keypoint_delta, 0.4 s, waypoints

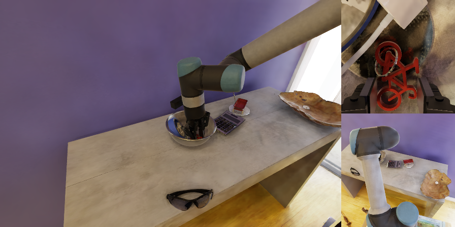R 103 444 496, 18 98 -2, 76 -12 63, 31. Camera 477, -1 56 83, 100 1 0

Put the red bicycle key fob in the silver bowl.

R501502499489502491512498510
